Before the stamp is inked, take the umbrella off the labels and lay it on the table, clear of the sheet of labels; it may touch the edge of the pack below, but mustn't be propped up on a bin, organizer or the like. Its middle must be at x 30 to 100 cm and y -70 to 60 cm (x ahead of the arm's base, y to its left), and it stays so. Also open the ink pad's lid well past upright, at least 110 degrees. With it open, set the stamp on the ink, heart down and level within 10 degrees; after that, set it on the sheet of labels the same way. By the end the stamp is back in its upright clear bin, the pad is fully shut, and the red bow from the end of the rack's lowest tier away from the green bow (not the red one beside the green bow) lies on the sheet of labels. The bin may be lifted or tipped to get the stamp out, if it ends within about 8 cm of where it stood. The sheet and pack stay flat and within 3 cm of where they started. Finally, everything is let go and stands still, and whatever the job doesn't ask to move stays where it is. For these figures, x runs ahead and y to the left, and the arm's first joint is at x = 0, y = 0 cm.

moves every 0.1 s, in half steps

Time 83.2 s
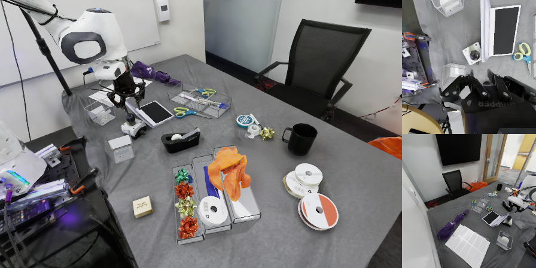C541 R427615417500600502584499554046e357469366

R541498399
R539498401498504502500
R539498401498504502500
R537500399498504500500
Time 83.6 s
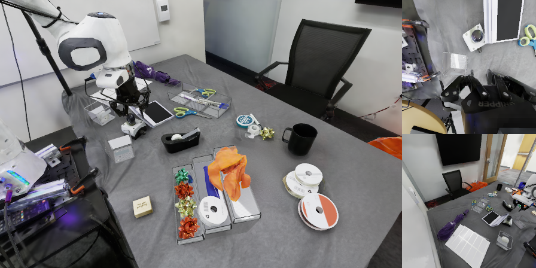C541 R433616403500600501586500550046e358469363

R535500399498504500500
R533500397498504500500
R531502397498504500500
R529502397498504500500
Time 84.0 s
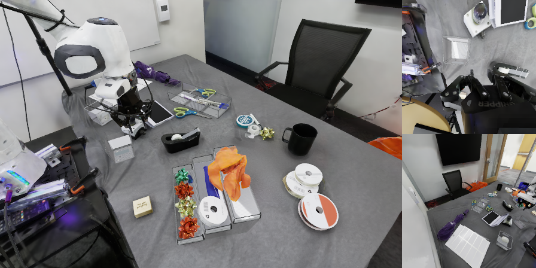C541 R437616389499600501589500547046e359469360

R527504397
R525504397498504500500
R523506395
R521508395498504498500
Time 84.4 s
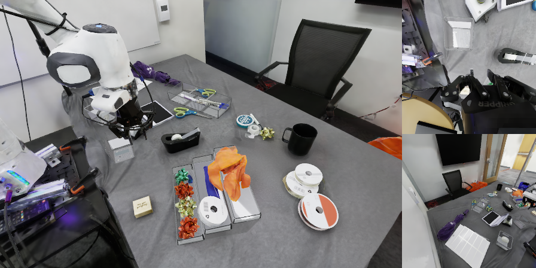C541 R440617376499600501590501544046e360469358

R519510393498504498532
R517512392498506498532
R517514392498506500529
R517516390496506500521
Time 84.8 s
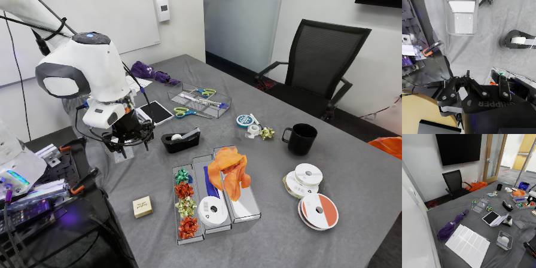C541 R442617360500600502592499540070e360469355

R519518391496506500512
R521516389496506500500
R523526389494506500500
R525536391494504502500
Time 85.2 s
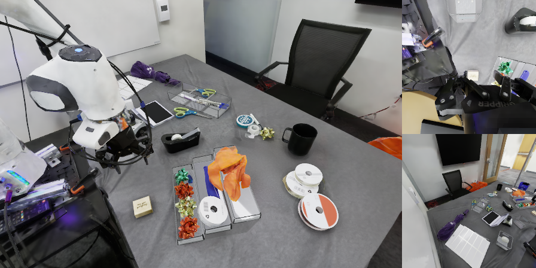C541 R443620346500600504593498536079e363470355

R525542397494504502500
R522536419492500502500
R522544441492498502500
R519548461492498502500
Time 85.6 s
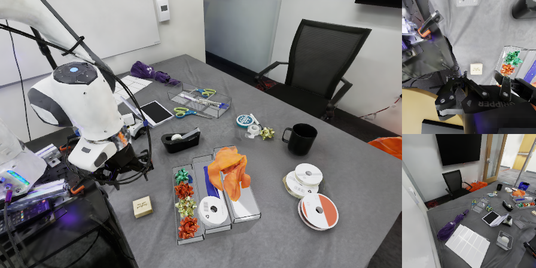C541 R444624337500600503594498533079e370473359

R517550471494498502500
R517548472494498502500
R515542472494498502500
R515536474494498502500
